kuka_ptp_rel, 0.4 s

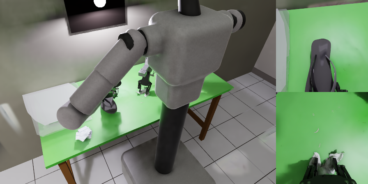R joints 56 25 -96 -70 6 -3 58, 322 -13 22, -28 35 -89, 77 64 1, 37. L joints 13 54 32 -122 -78 35 49, 304 233 76, 44 -4 -90, -9 -100 -1, 58. Camera -504 473 837, 67 -36 -65, -47 -88 1

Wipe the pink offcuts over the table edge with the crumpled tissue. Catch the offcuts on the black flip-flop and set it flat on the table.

R: PTP_REL {A1 -0.43, A2 0.08, A3 -0.78, A4 -4.92, A5 -1.43, A6 5.90, A7 -1.69}
R: GRIP(36.5)
L: PTP_REL {A1 8.63, A2 7.59, A3 0.38, A4 -5.05, A5 4.27, A6 -6.37, A7 -4.11}
L: GRIP(17.2)
